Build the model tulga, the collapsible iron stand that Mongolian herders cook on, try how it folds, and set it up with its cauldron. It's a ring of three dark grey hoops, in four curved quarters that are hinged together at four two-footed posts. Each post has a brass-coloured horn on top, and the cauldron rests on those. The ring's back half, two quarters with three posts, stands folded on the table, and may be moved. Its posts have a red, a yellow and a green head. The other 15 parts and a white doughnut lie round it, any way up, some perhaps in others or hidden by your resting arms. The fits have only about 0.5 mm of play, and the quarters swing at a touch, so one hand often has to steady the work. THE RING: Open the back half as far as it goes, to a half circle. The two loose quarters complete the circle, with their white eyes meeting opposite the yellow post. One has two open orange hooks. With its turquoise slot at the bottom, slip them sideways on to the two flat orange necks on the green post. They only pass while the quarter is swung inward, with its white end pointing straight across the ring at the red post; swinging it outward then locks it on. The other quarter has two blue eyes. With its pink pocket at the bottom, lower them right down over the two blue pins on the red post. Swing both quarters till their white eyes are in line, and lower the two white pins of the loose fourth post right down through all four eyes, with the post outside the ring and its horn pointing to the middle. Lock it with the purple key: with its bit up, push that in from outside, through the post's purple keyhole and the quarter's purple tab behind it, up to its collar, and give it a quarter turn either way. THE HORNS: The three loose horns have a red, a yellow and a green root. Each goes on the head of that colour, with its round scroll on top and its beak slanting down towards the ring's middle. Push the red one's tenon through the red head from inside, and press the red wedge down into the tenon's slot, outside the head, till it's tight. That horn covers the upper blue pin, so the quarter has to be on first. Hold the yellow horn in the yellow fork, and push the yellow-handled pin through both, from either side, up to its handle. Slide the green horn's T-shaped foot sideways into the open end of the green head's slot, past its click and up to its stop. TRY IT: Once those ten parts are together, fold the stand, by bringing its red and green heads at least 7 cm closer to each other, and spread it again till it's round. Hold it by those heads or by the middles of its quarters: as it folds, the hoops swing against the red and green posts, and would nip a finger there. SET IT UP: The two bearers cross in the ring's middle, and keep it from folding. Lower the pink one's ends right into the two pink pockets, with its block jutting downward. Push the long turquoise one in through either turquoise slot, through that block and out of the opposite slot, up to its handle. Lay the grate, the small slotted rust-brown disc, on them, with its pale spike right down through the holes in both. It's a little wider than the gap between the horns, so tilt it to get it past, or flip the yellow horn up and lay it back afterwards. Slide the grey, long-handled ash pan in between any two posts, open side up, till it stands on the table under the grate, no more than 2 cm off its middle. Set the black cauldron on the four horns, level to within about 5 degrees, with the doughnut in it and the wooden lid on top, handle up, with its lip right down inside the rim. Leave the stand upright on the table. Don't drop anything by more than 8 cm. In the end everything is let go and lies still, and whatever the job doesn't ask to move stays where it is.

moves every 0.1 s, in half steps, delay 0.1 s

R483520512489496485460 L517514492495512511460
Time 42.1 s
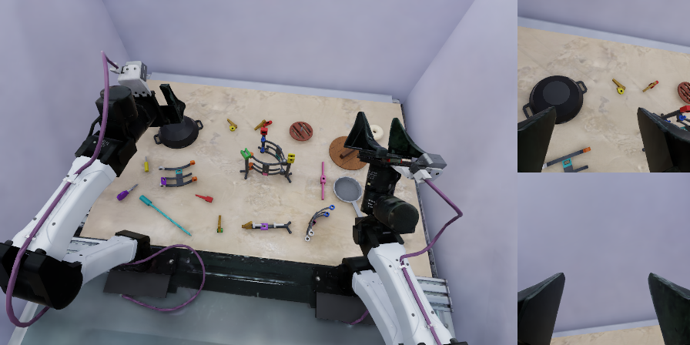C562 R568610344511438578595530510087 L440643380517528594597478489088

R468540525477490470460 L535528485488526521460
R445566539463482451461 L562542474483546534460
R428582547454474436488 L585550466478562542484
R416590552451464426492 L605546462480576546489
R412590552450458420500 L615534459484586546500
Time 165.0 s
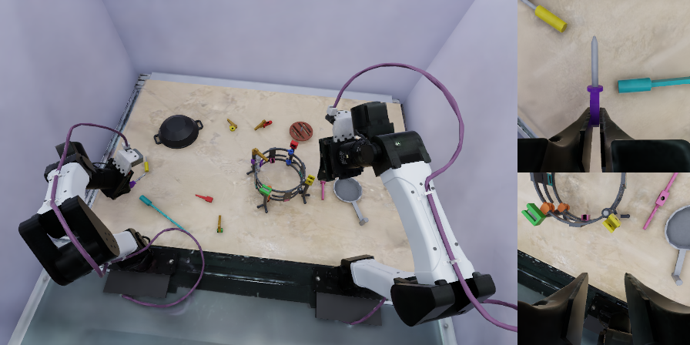C562 R541653335466585541593523530038 L407697342535581547571510430008

R314456552483514558500 L680416517538540450494
R310462554481510558500 L677414520537544446494
R310472552477506556500 L677410522535550446494
R310480550475504555500 L673402526535554445494
R325492542474502549500 L671400524531560445494
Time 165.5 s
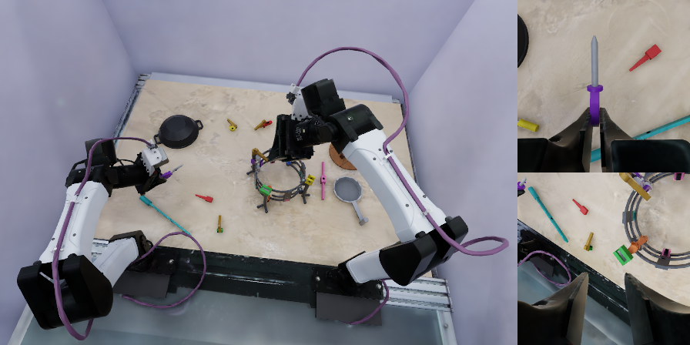C562 R508650345443576531582552522038 L440683344569556545548511413008

R339498537474498545500 L671398520529564445494
R374504528479498534500 L656406518522562452494
R400506521484498528500 L642410517518560456494
R437500510492498517500 L610418518517546466494
R460490502497500512500 L584422520516536472494
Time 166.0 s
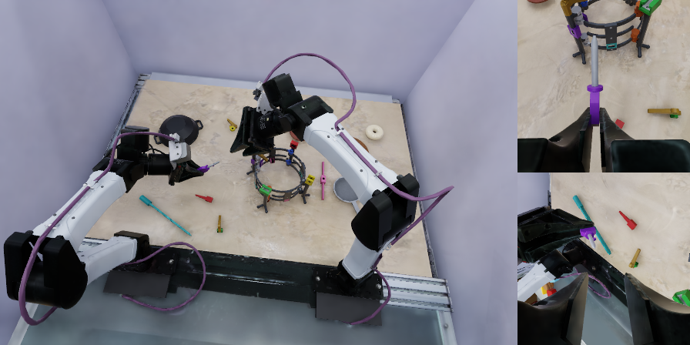C562 R488655351432570520573567514038 L466675345592535518517507402008

R476484498503500508500 L552432515516522480494
R482482496503500508500 L531444513513514487494
R481484494503498506500 L517456510511506491494
R483486494503498506500 L513462509509504493494
R483486494503498506500 L511464509509504493494
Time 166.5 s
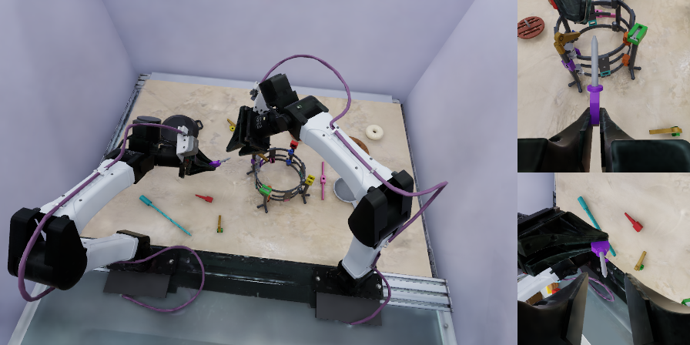C562 R486655351430569519572568514038 L474671346596528509506509401008

R485488493 L511466507509504493494
R490490497 L509470507507502493494
R496492498 L507480505506502495494
R500494500 L502490502
R502496500 L500494502
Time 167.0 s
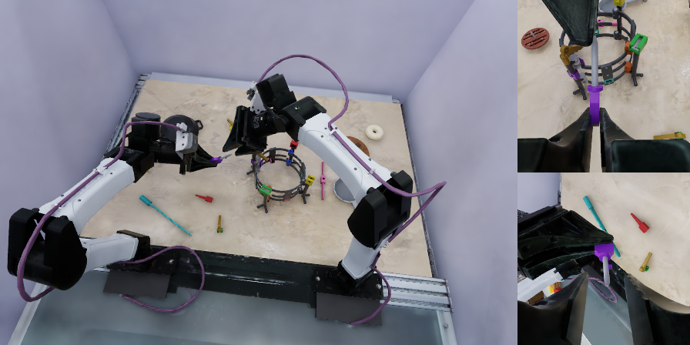C562 R484654351429568519570570514038 L475667347597525508505512401008

hold
hold
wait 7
R490508497499500506500
R480518496499500510500
R473526494497500512500
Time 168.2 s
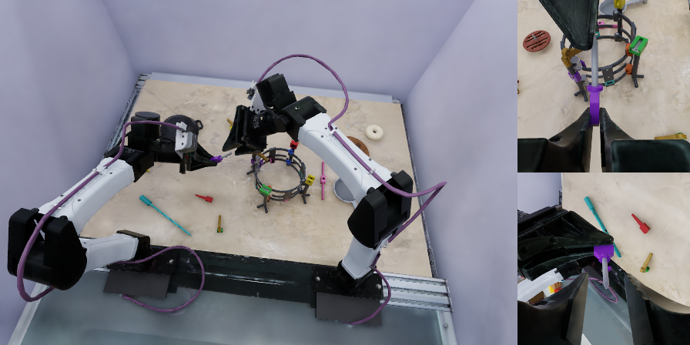C562 R484654351428567520569571515038 L475666347597524508505513401008

R477528492495500509500
R477524494497500506500
R480522496
R479526494
R481530494
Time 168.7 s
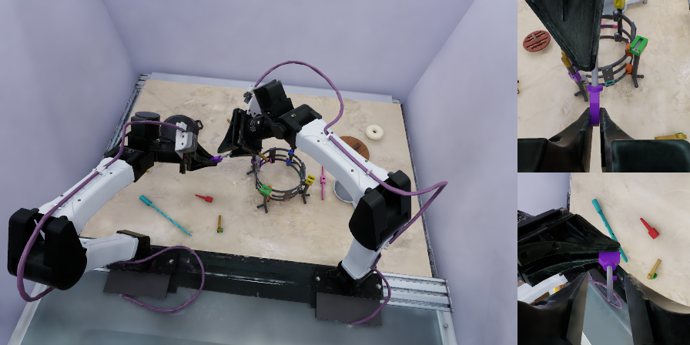C562 R480656350424562519565574515038 L475666347597524508505513401008

R483530494
R486534497
R490536497495504494500
R492534499495504494500
R496534502495504494500
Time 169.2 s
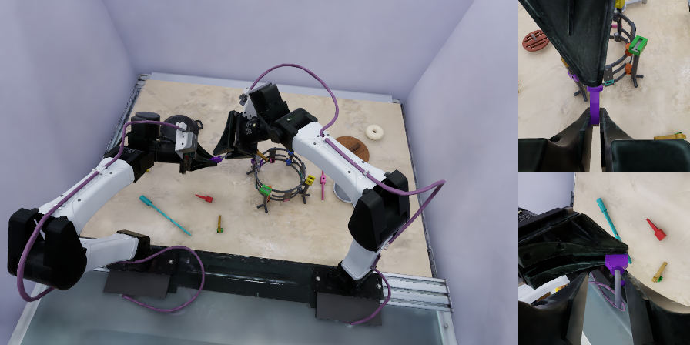C562 R477657349423561519564575516038 L475666347597524508505512401008

R498534502495504494500
R498532502495502494500
R498532502495502494500
R498530502495502494500
R500528502495502494500
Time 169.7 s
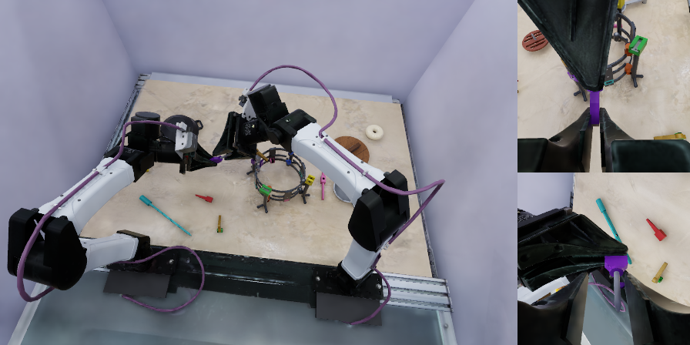C562 R477658349424562519564575515038 L475666347597524508505512401008

R500524504495502494500
R500518504
R500512502
R500504500
hold
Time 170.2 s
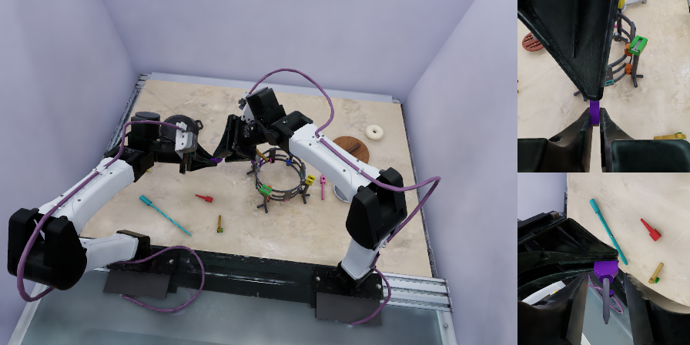C562 R477661349425564519566574513038 L475666347597524508505512401008

R500496498
R500496498
R500496498
R500496498
R502496498
R500496498
hold
R500496500
R500494500
R500494502
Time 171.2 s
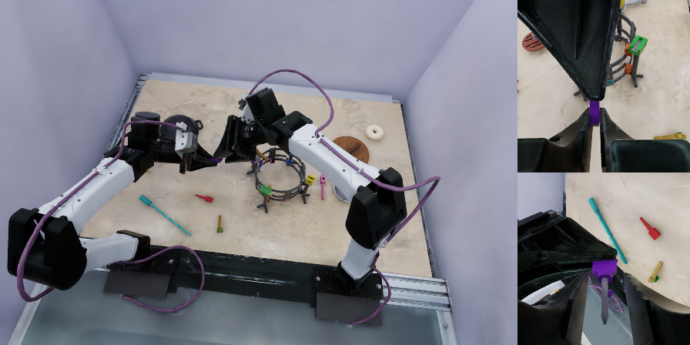C562 R477662349426564518567573513038 L475666347597524508505512401008

R500494502
R500494502502500502471
R500494502502500502471
R500496502502500502479
R500496502502500502495
hold
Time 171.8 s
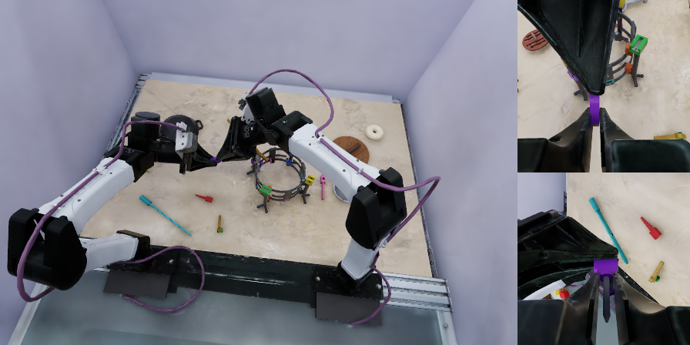C562 R477661349425564518566574513014 L475666347597525508505512401008

hold
R500498502502500502506
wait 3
R500498502502500502490 L500500500500500500519
L500500498500500500519
L500500498500500500517
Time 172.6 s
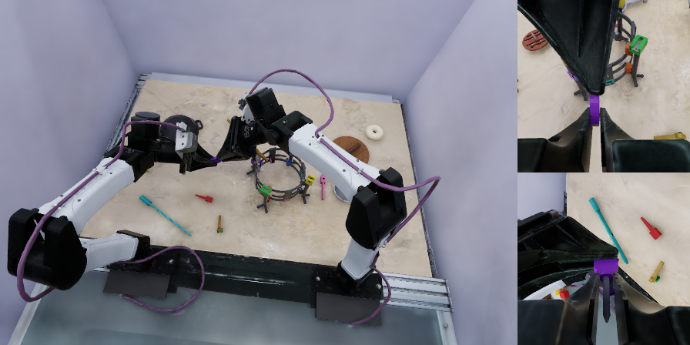C562 R476661349425563519566574513014 L475666347597525508505512401024

L498500498
R505506493500498496490 L494500499
R509508493499498494490 L492500497
R525498484513490487490 L489498493
R540492476524482478490 L487494493
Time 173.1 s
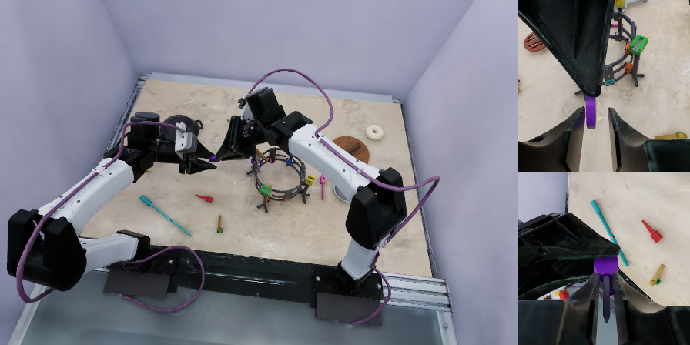C562 R476661349425563519566574515014 L474666347596525508505514401026

R559476468543468466490 L485492493
R571460463556458457490 L487490493
R573444463570448451490 L487488491
R569436465575440447490 L489490487494504499500
R569442469577438443490 L485488485494504499500
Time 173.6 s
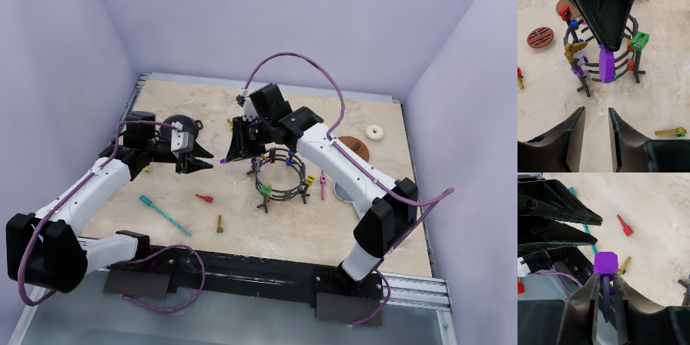C562 R485654345433570525571550549014 L472665347596526510506514401026

R570450473575436439490 L482486484494506499500
R568462480572436437490 L478484482494506499500
R567466484570436435490 L478482480494506497500
R561466488568436435490 L480484480494504497500
R558464493568434433490 L480486480492504497500
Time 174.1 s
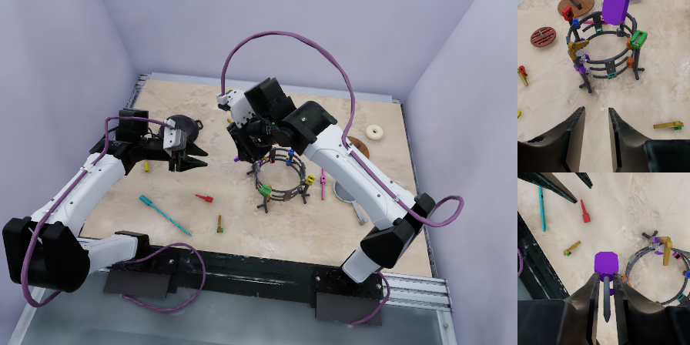C562 R493645341444576534553501585014 L468662347596526510506515401026

R550464497566434434490 L482486480492504497500
R548466500566434432490 L482482482494504497500
R543470504564434432490 L482484484486502495500
R541472506562432430490 L485488485478500496500
R535474511560432430490 L501488492449494497500
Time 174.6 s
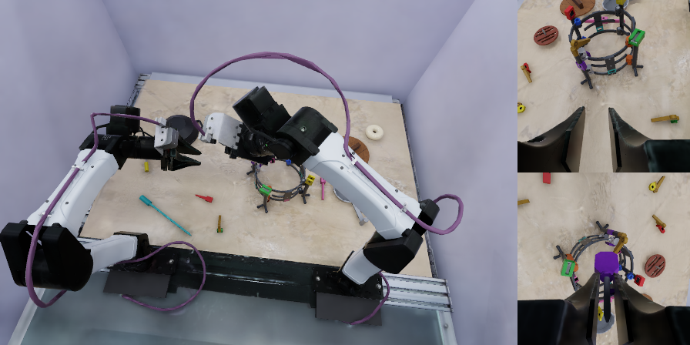C562 R497641340455579542514460591014 L464659346596527510507515401026

R531480513559432426490 L518492494423488497500
R526492516555432425490 L532492497399482497500
R524502518553434421490 L540494500384478501500
R516508523551434421490 L543494504376474506500
R508508525551434421490 L541492508374472510500
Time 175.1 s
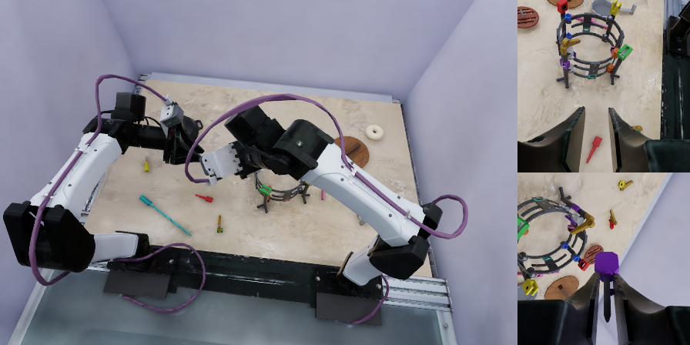C562 R500641342468579551455439565014 L469656348596529505514469406026

R502508526546440429490 L541494508375470512500
R496508526542446436490 L541494506375468514500
R496510524533458449490 L541494506375466518500
R496512522526466457490 L541492506375464520500
R499506514517480472490 L541492510375464522500
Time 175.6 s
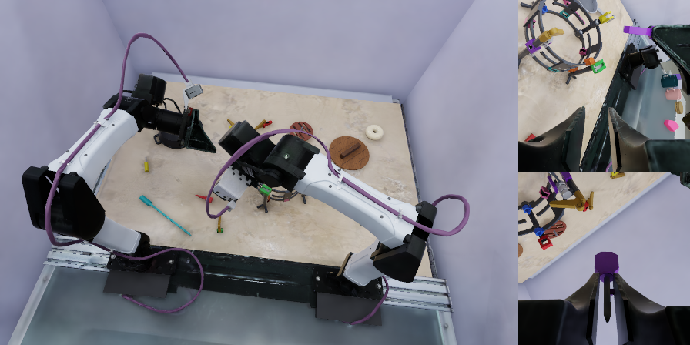C562 R500645346477578558420451534014 L477654352593536498530420448026

R503500506510490483490 L541494510376462524500
R504496502507496489490 L541494510376460528500
R506496499505500491490 L541494510378458529500
R508496499503500492490 L541494510380458531500
R508498499503500492490 L541494512385458533500
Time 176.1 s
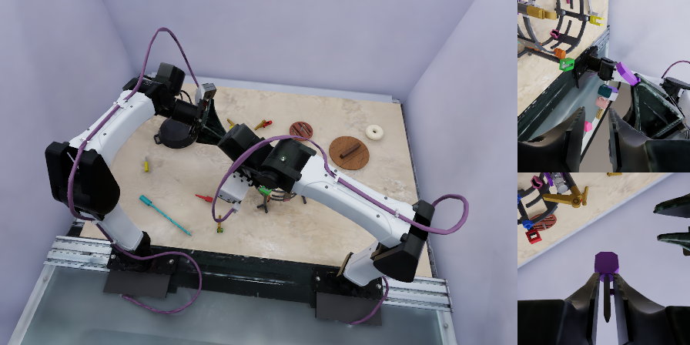C562 R499646347478577560417453529014 L485651355589544490545412512026

R508498497503500492490 L539498512393460532500
R506498497503500492490 L537500513402462531500
R506500497501500494490 L529502507424470525500
R506502497 L525502506444478519500
R506502499 L514506503461486516500
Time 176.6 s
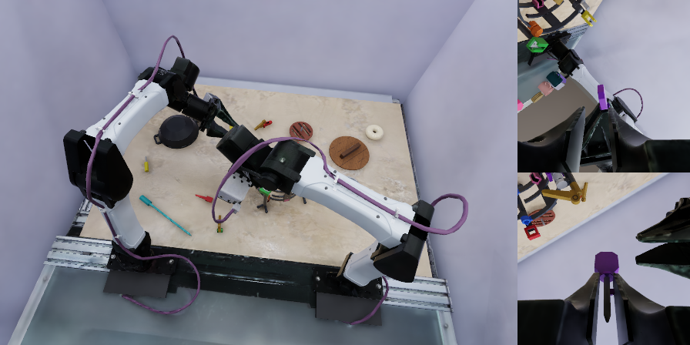C562 R499645347479576561415455528014 L491649358585550484549435558026

R504502500 L508508501473492511500
L504512498481494508500
L504514496485496507500
L502512496487498507500
L502514496489498507500
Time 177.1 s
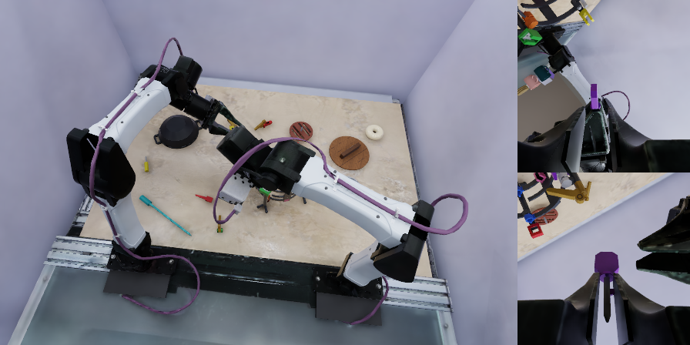C562 R500646346481577561415456528014 L492649359585551483548440564026

L502512496490498505500
L502508498492500503500
L502504498
L500504498
hold
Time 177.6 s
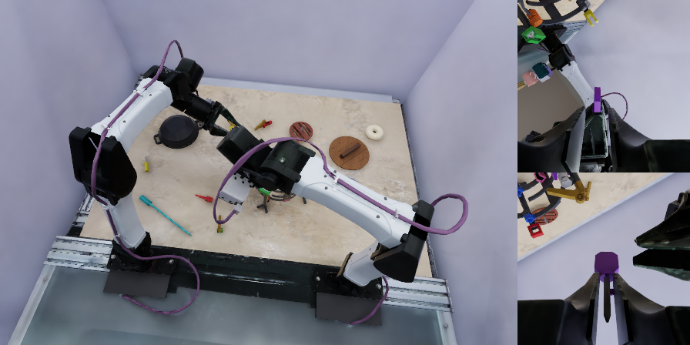C562 R500646346481577561415456528014 L492651358583552481549445568026

L500496500
L500496500
L500496500
L500496502
L500496500
L500496500
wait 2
L516500495506502499507
L527502489510506499507
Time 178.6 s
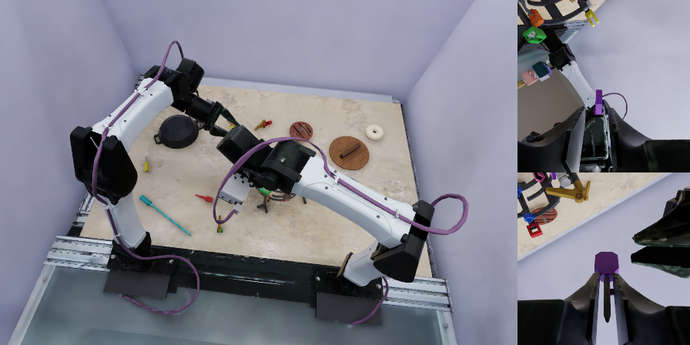C562 R500645346480577561415456528014 L492651358583552481550445568027

L527502491510506499505
L520502496508502499500
L507504505506498499500
L501504508504496502500
L499504506
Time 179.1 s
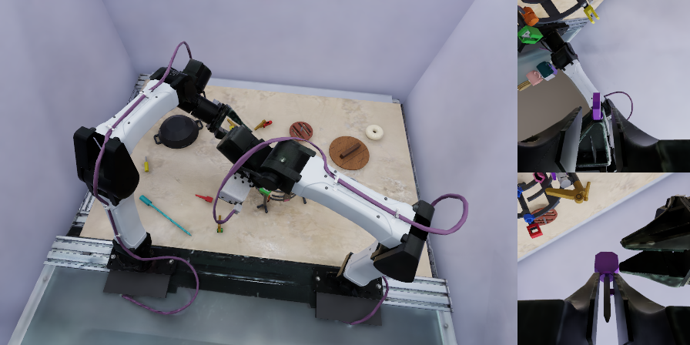C562 R500645346480577561415456528014 L496650356583551479551442564032

L502506502
L508508499
L512508495
L515510489
L517508484
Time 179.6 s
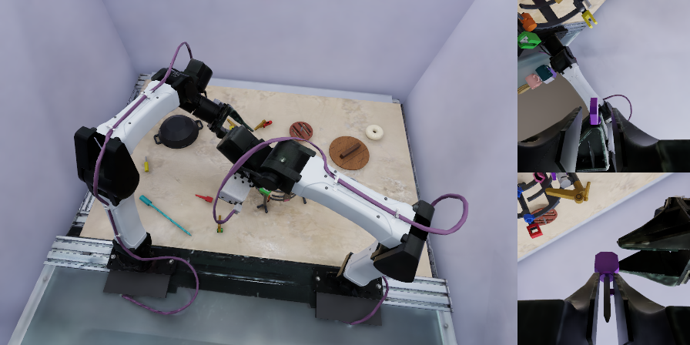C562 R500645346480577561415456528014 L498652357583552480551443564032

L517504484
L515502487
L513500489
L513502489
L513504489
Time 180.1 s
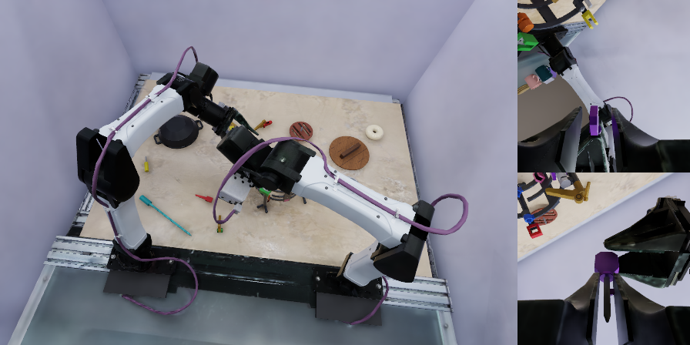C562 R500645346480577561415456528014 L500652355583552480551443564032

L509504489
L503502492
L499500494
L497498494
L497498494
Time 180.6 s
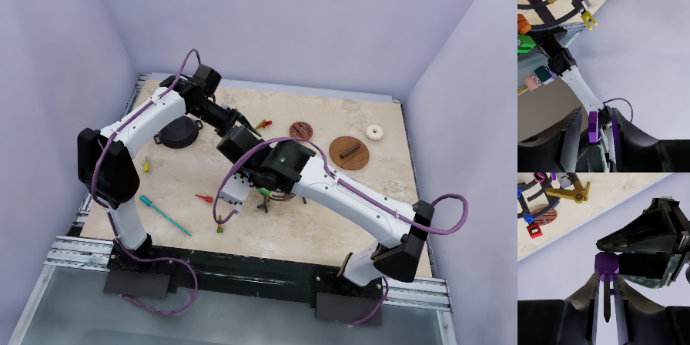C562 R500645346480577561415456528014 L502653355583552480551443564032

L497498494
L497500494
hold
hold
hold
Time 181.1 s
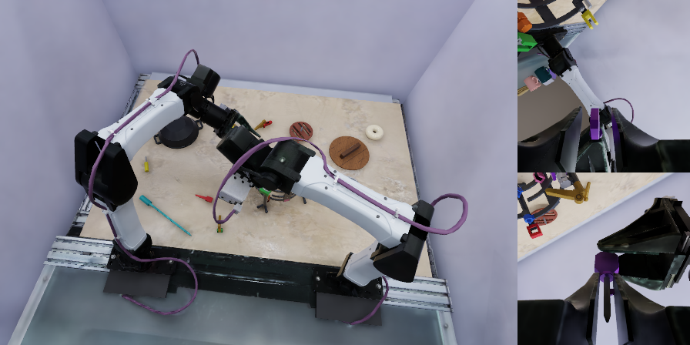C562 R500645346480577561415456528014 L502653354583553481551442564032

hold
hold
L500500500500500500475
L500500500500500500475
L500500500500500500483
hold
